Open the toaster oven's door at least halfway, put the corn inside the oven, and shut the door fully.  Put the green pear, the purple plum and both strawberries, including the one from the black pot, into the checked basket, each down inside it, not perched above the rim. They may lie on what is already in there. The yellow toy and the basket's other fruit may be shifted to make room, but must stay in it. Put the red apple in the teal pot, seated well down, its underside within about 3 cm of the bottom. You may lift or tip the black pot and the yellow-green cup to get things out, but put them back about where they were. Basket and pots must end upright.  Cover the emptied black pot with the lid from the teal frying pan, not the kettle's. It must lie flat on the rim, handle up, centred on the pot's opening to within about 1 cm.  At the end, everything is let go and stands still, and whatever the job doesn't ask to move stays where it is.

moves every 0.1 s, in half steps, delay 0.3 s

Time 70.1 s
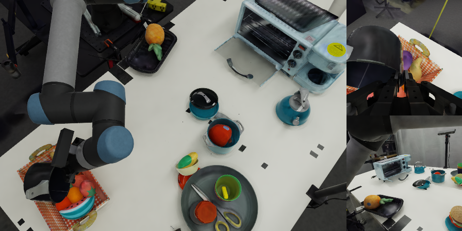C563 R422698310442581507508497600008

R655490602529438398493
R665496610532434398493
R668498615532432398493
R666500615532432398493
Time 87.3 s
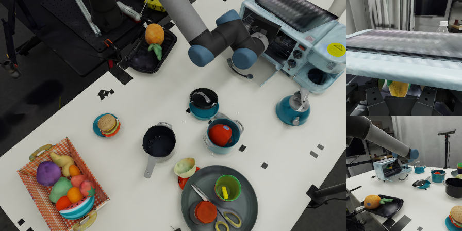C563 R602707456557524578581500441060

hold
hold
hold
hold
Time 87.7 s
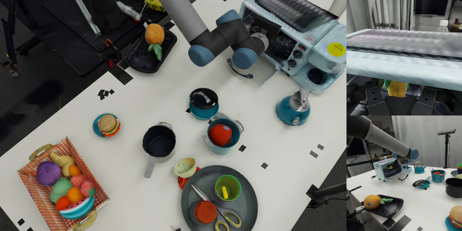C563 R602708456557525578581500441060

R480500475
R461498450
R438496419
R423494395
R405496386
R393498384
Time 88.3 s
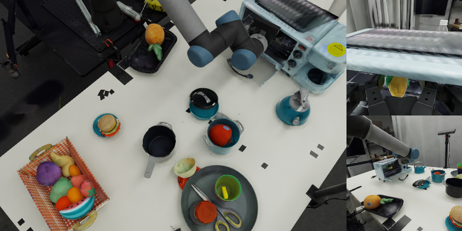C563 R600708453557525578581501441060

R364510402491508505481
R337522422482514513481
R312532443475520520463
R294538458471524524463
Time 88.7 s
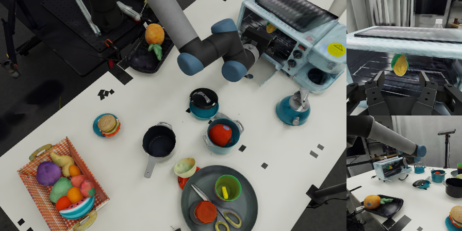C563 R588708439557525578581501441060

R291548468468526527460
R294556474466528528464
R334580479474522522473
R372604484482516515479
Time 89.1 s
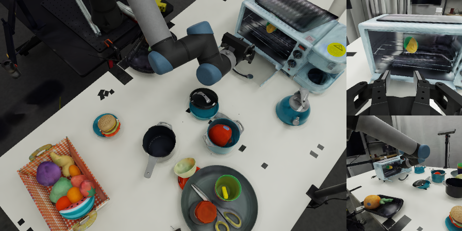C563 R566712433560537571576501435029

R419616490489508509488
R454622494494504502495
R483610504
R502598512
